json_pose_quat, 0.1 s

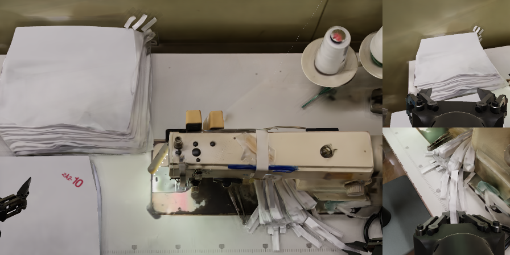R 284 -381 32, 32 53 -79, 86 -51 0, 15. L 413 337 210, 77 -22 -60, -26 -97 1, 89. Camera 114 -30 1335, 33 0 -94, -1 -100 0
{"right": {"position": [0.284, -0.381, 0.032], "rotation": [0.159, -0.821, -0.468, -0.285], "gripper": 0.015}, "left": {"position": [0.413, 0.337, 0.210], "rotation": [0.064, 0.886, -0.114, 0.445], "gripper": 0.089}}

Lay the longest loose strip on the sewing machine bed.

{"right": {"position": [0.284, -0.379, 0.033], "rotation": [0.159, -0.820, -0.469, -0.286], "gripper": 0.000}}
